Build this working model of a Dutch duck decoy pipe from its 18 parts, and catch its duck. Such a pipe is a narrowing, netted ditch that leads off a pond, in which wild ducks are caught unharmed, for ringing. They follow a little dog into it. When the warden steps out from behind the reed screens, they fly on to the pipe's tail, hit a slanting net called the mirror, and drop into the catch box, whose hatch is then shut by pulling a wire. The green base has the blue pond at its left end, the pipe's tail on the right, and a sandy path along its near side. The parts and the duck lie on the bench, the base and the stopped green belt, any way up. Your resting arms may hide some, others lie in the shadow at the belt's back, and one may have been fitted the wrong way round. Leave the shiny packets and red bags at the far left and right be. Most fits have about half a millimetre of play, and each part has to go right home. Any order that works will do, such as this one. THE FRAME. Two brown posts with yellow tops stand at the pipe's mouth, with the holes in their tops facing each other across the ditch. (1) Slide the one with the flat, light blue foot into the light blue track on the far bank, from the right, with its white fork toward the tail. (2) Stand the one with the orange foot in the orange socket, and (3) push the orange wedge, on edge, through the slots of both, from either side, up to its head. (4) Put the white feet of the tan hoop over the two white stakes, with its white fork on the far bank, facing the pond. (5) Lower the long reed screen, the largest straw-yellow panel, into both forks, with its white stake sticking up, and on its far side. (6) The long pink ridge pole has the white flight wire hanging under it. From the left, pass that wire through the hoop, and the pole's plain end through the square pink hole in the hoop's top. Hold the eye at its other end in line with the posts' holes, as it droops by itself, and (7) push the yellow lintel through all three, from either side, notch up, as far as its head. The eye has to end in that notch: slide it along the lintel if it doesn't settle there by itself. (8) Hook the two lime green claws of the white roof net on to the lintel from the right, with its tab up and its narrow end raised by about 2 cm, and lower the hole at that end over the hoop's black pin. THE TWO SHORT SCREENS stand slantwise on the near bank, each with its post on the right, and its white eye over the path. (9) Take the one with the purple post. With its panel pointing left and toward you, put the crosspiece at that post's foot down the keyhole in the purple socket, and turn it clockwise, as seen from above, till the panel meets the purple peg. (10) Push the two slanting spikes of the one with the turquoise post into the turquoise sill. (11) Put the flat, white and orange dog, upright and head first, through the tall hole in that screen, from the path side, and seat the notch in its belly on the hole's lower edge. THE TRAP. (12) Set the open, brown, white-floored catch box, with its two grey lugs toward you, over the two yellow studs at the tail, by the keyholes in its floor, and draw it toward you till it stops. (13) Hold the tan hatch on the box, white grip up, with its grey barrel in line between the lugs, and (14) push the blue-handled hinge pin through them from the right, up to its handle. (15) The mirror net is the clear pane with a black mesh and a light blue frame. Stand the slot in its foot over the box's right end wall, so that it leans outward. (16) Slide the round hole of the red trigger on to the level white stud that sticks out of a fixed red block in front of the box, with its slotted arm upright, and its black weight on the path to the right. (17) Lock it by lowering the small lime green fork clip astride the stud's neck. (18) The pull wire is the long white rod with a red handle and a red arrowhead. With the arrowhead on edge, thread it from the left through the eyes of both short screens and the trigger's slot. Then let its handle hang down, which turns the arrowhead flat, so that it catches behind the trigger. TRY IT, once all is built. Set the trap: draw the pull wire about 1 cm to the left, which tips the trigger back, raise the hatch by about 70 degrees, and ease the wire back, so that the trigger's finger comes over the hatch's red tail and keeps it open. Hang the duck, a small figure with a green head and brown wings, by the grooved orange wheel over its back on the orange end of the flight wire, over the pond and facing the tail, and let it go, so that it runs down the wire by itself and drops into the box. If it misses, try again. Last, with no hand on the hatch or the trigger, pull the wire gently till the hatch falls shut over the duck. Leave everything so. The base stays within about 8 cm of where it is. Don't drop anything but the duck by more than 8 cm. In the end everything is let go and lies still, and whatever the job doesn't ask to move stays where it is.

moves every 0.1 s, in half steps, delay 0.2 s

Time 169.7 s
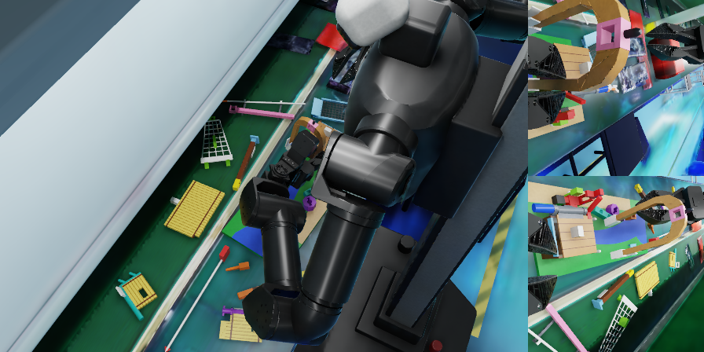C556 R543773515442558442429500571022e645710502 L529779458551546573577515438012e507732326

L503502508494494495490
L505504508493494493490
L507504509493494493490
L507502509494496495490
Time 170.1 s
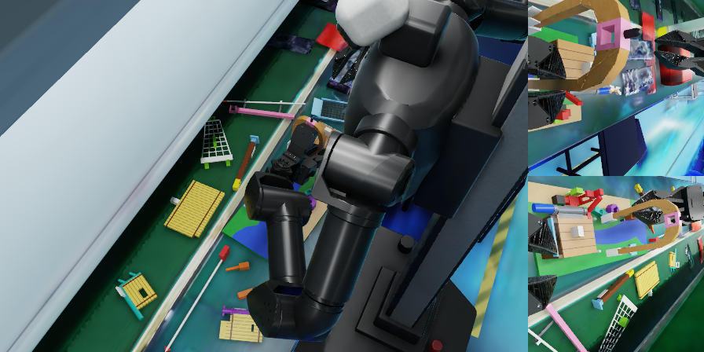C556 R543773515442558442429500571022e645710502 L530780459549548572581506441012e509734328

L507502509494496495490
L505500507496496496490
L504496504
L502496502
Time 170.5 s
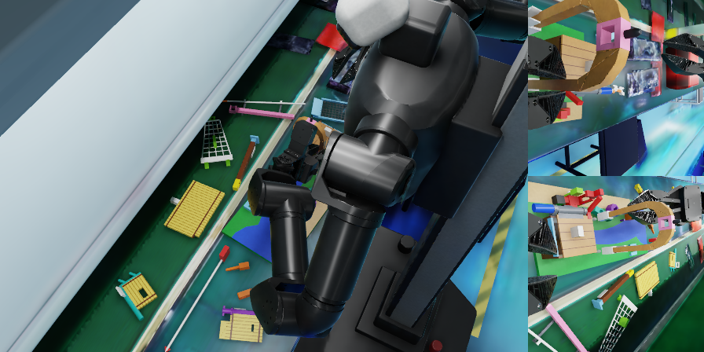C556 R543773515442558442429500571022e645710502 L531782461548550572583500444012e510736330

L500496502
L500496502
hold
hold
hold
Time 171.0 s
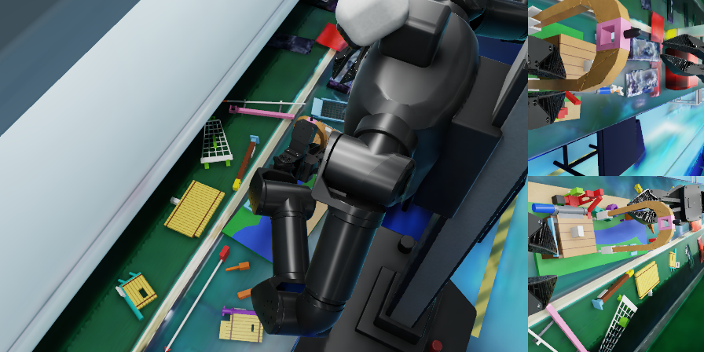C556 R543773515442558442429500571022e645710502 L531781461548550572583500444012e510736330

hold
L498506500
L498510498
L498514498
L498514498
L498514498
L500514496
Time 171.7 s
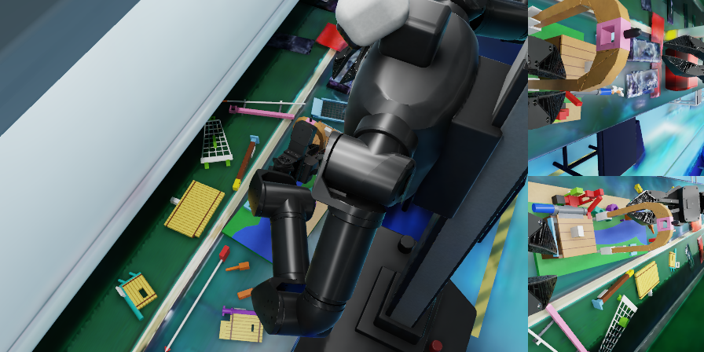C556 R543773515442558442429500571022e645710502 L531782461548550572583500445012e510736330

L500510498
L500506498
hold
hold
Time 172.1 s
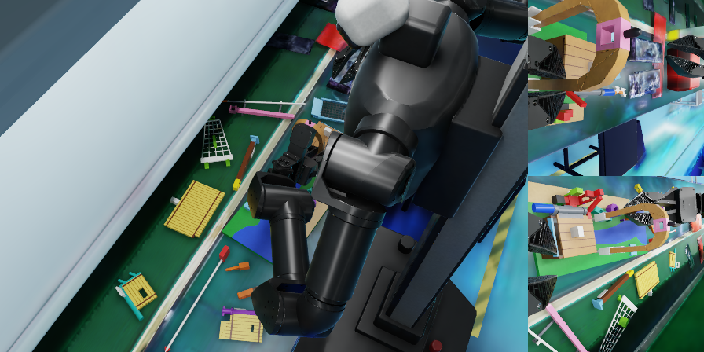C556 R543773515442558442429500571022e645710502 L530784461548550572583500445012e511736330

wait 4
L500504500500502502490
L500504500
L502510500
L502514500
L500518500
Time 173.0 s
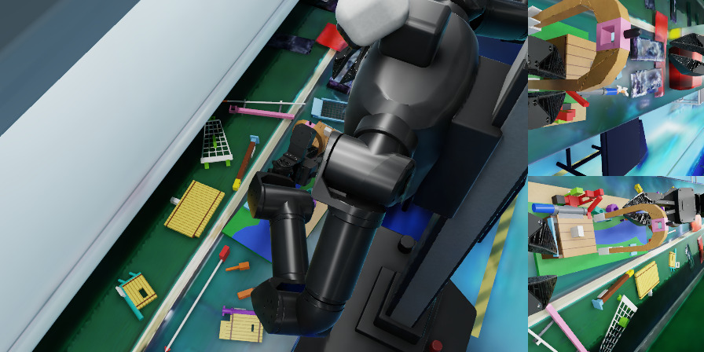C556 R543773515442558442429500571022e645710502 L530785461548550572583500444012e510736330

L500518500
L500518500
L500518500
L500518500
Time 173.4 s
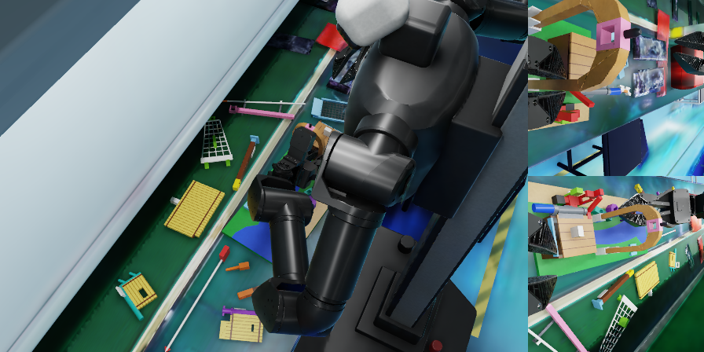C556 R543773515442558442429500571022e645710502 L531788461549550572583500444012e511736331

L500516500
L500512500
L500512500
L500514500
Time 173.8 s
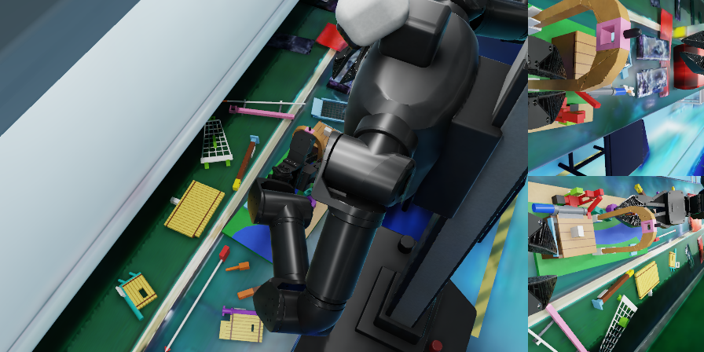C556 R543773515442558442429500571022e645710502 L530791461549550572583500444012e511737331

L500514500
L500508500
L500508498
L498508498
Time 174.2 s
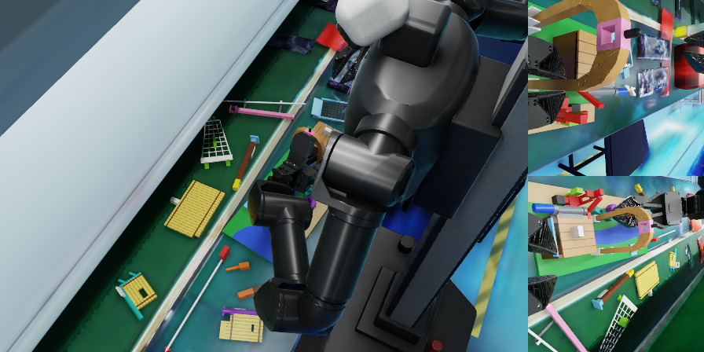C556 R543773515442558442429500571022e645710502 L531793461549550572582501443012e511737331

L498506498
L498506498
L498508498
L498506498
L498506498
L498506498
L498506498
L498506498
L498506498
L498506498
L498506498
L498506498
L498506498
L498506498
L498506498
L498506498
L498506498
L498506498
L498506498
L498506498
L498506498
L498506498
L498506498
L498506498
L498506498
L498506498
L500504498500500500514
L500502500500500500509
L500502500500500500507
L502494502
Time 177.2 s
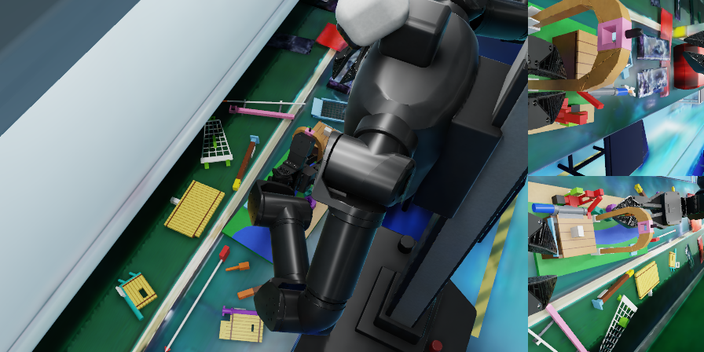C556 R543773515442558442429500571022e645710502 L531793461549550572583501444016e512737331

L502494502
L502494502
L495486492
L488480481
L482482476
L489488487
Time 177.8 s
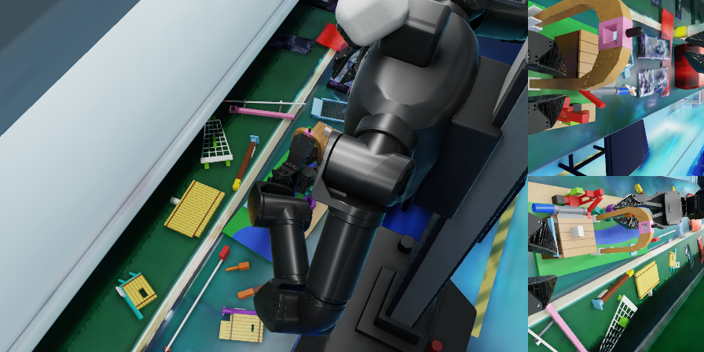C556 R543773515442558442429500571022e645710502 L530792460549550572583500444019e511737331

L493490489
L493488489
L491490489
L493490491
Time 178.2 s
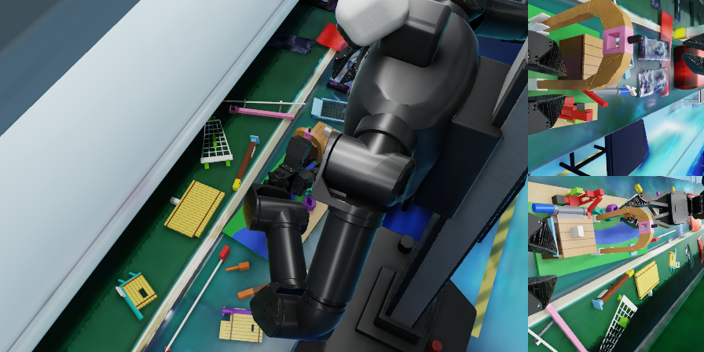C556 R543773515442558442429500571022e645710502 L528790457549550572583500444019e510734328

L495490492
L495490492
L493492491
L495492493
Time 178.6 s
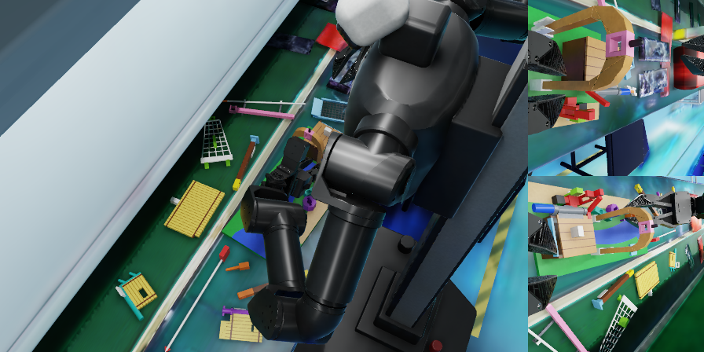C556 R543773515442558442429500571022e645710502 L527789455549550572583501444019e510733326

L496494496
L500496498
hold
hold
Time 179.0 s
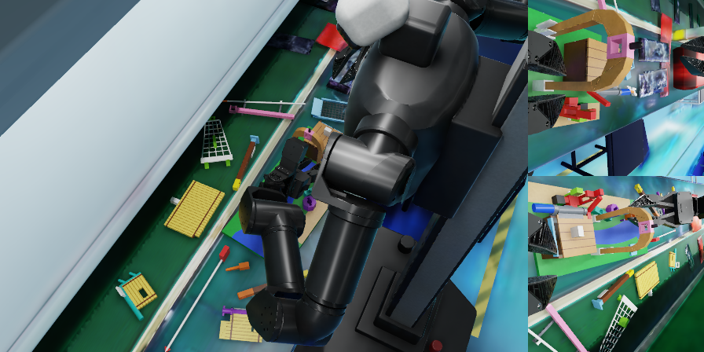C556 R543773515442558442429500571022e645710502 L526788454549550572583501444019e509732325

hold
L471506508495494506506
L443516513489488513506
L430516520489486515505
L432514522491488515500
L430516520489486515500
L430516518489486515500
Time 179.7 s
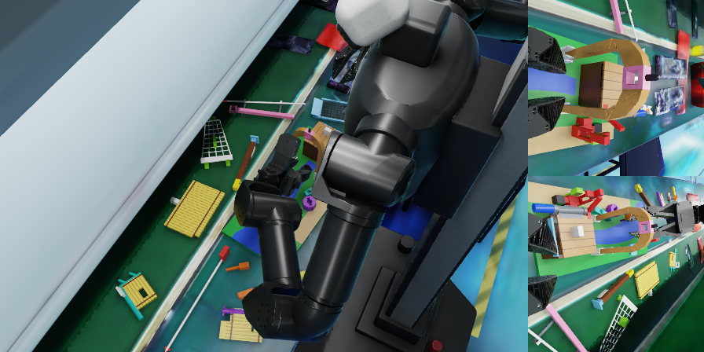C556 R543773515442558442429500571022e645710502 L515792456539558571586503450024e507733328

L434516520491488515500
L432518520489488515500
L434518518489486515500e495518538
L434516520489486515500e496518540
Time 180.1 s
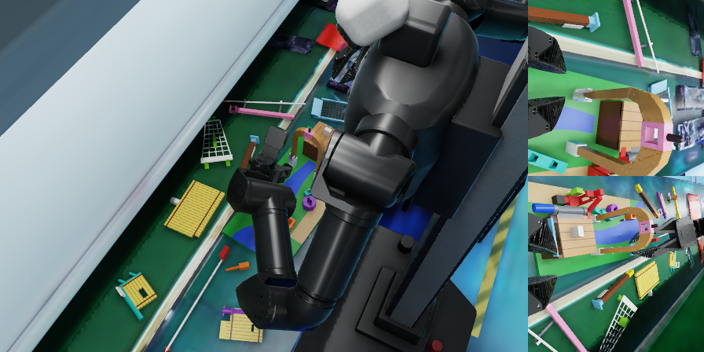C556 R543773515442558442429500571022e645710502 L501796459526568569590509458025e505735333

L436518520489486513500
L438516519491488513500
L463510513493494507500
L469510509493494505500
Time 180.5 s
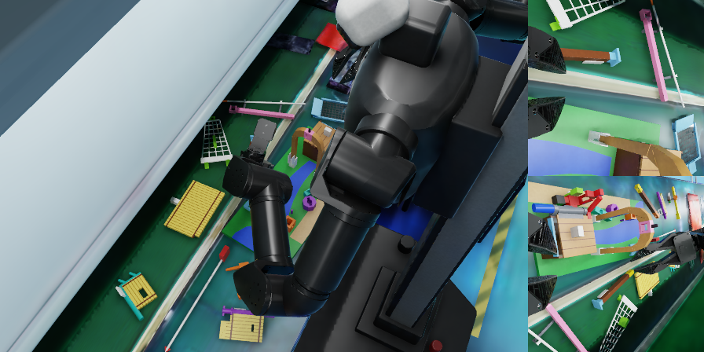C556 R543773515442558442429500571022e645710502 L487800462511575565593515466025e503738341

L467510509493494507500
L469508509495494508500
L475506508495496506500
L481508506496496504500
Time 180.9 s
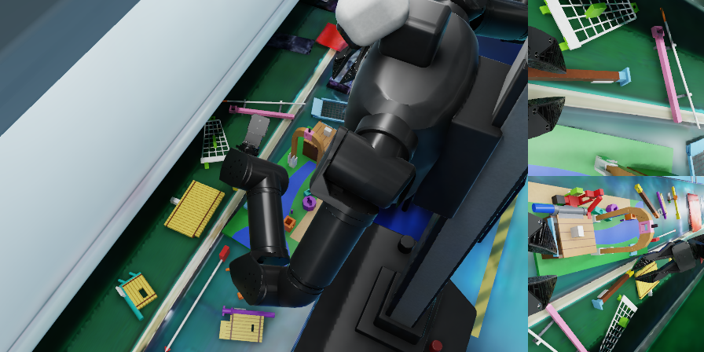C556 R543773515442558442429500571022e645710502 L480802464505579561593519469025e501739345

L483506507498496504500
L488506505
L488504503498498504500
L488504503
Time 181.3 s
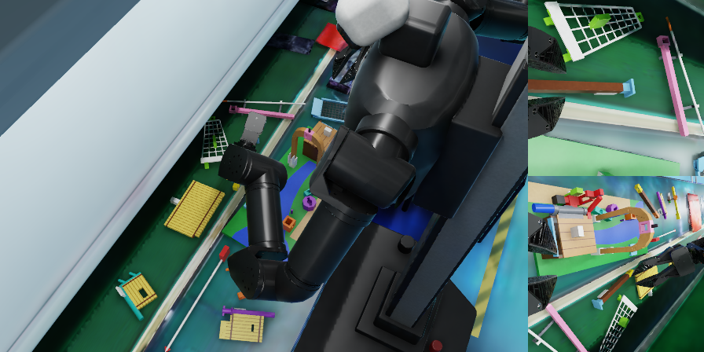C556 R543773515442558442429500571022e645710502 L476803465501580560594521471025e500739348

L490502505498498502500
L490504503498498502500
L496502504
hold
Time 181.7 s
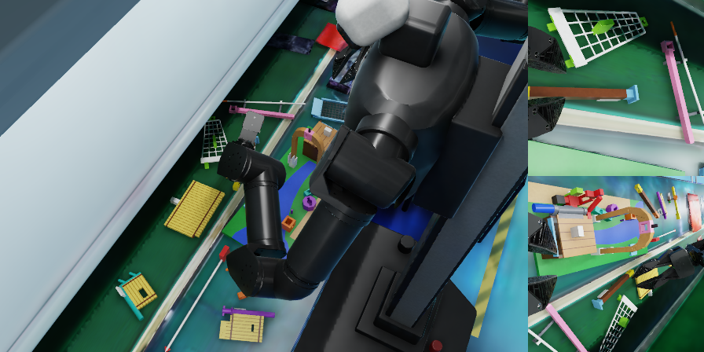C556 R543773515442558442429500571022e645710502 L474803465499581559594522472025e499739350

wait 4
L501516506493498487500
L507530515486498475500
L504532520485500471500
L502532520487500471500
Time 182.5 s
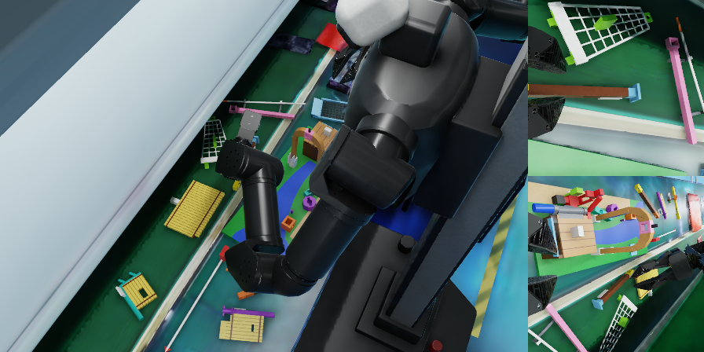C556 R543773515442558442429500571022e645710502 L475806466503583555595515472025e498740353

L499520512491500483500
L499518508495500492500
L505520508495500492500
L505522508497500492500
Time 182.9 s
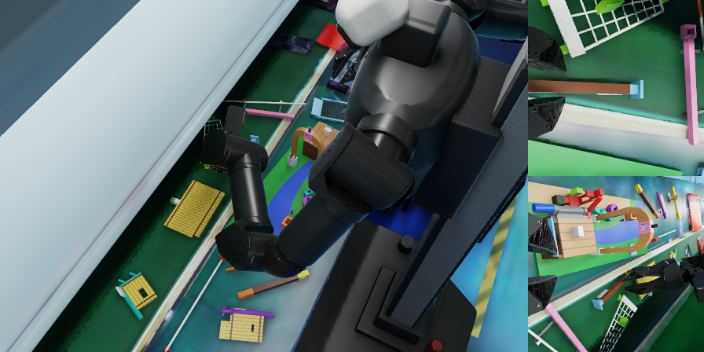C556 R543773515442558442429500571022e645710502 L475811469517586549596497472025e494739363

L505516508499500494500
L504510502
L504508502
L504508504
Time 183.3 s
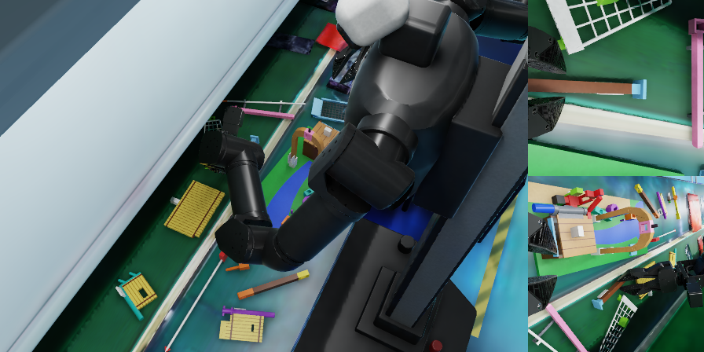C556 R543773515442558442429500571022e645710502 L476815470520586547596493472025e494739367

L504510504
L504512502
L504512502
L504508500
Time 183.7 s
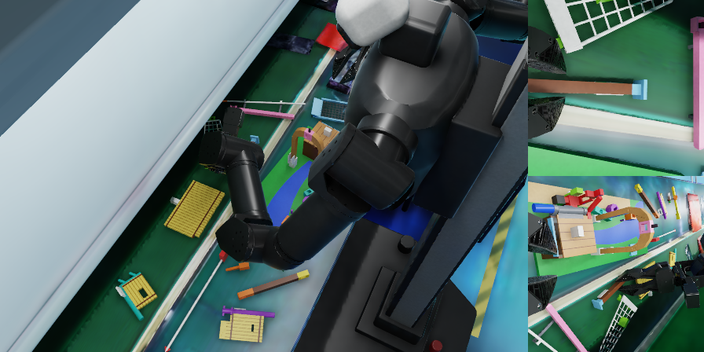C556 R543773515442558442429500571022e645710502 L476817470521586547596492472025e494739368

L504504500
L504502500
L504502500498500498489
L504502500498500498489
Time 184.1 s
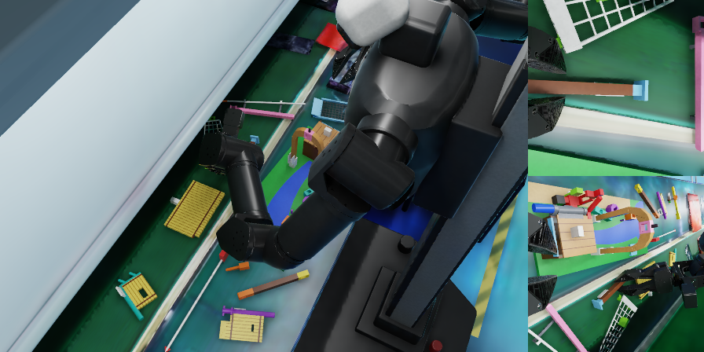C556 R543773515442558442429500571022e645710502 L476818471520586547596492472025e494740368

L502502498500500498491
hold
hold
hold
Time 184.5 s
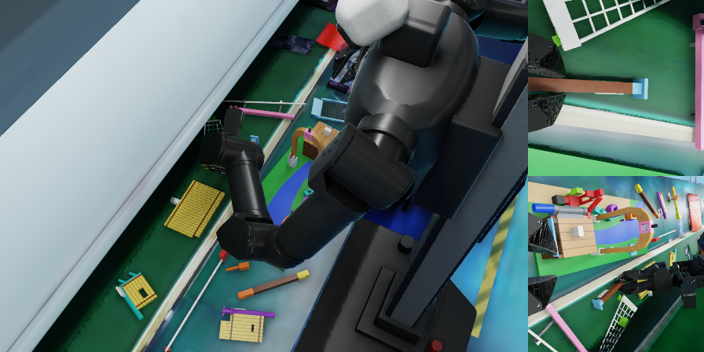C556 R543773515442558442429500571022e645710502 L477818471521586546596491472015e494740368

hold
L500500500500500500491
L500500500500500500491
L500500500500500500493
L500500500500500500493
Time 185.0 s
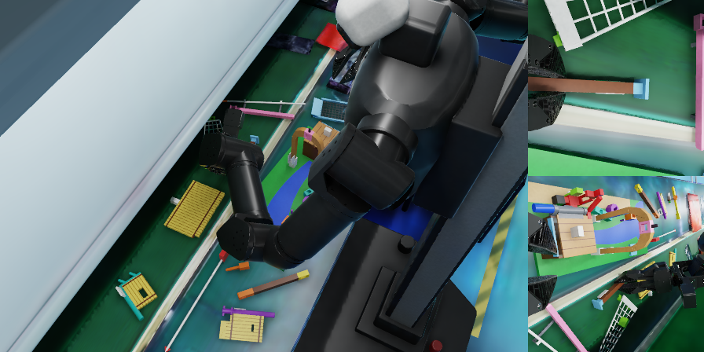C556 R543773515442558442429500571022e645710502 L477818471521586547596491472014e494740368

L500500500500500500493
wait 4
L500474500504504504490
L500448500505510508490
L500448502511520515490
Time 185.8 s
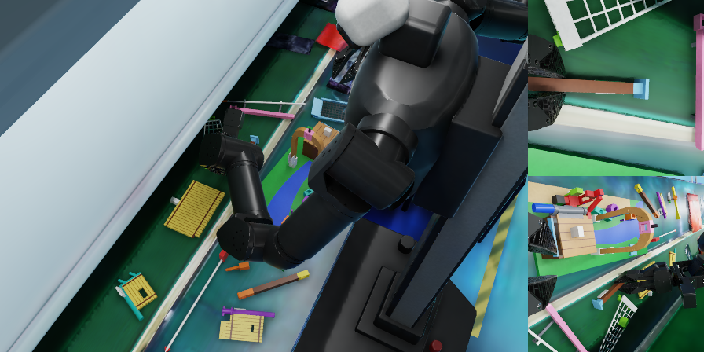C556 R543773515442558442429500571022e645710502 L477817471521586547596492472014e494739368

L500462504516526521490
L500474496518528526490
L503478494518528526490
L503480492516526523490
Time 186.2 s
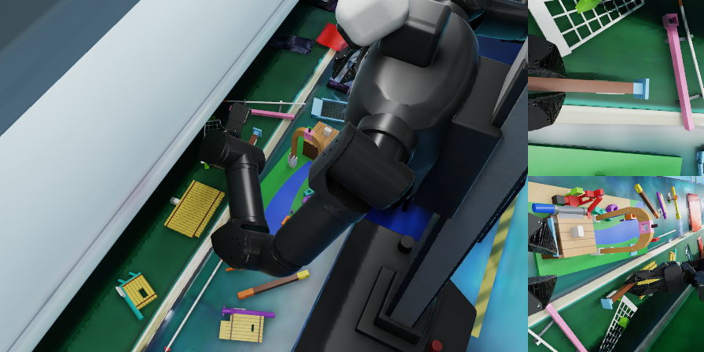C556 R543773515442558442429500571022e645710502 L476809471518584552591506459014e492737361

L503478492516526525490
L503478490516528525490
L505480490516528525490
L501482490516526525490
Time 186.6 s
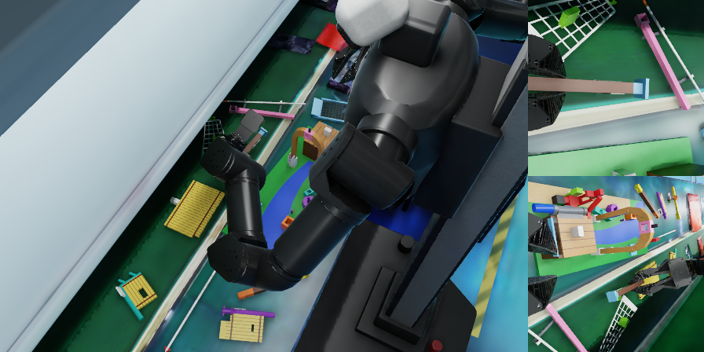C556 R543773515442558442429500571022e645710502 L475804470513580559578528445014e490734352

L503482490516526525490
L503484488516526525490
L505482486516526525490
L503482486516526525490
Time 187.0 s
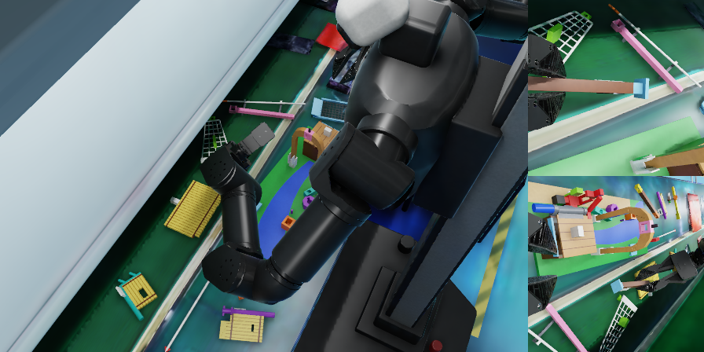C556 R543773515442558442429500571022e645710502 L475800469510575566560548436014e489730344

L503482488516526525490e500486474
L501486488516526527490e500488478
L501486486516524527490
L501486486514524525490
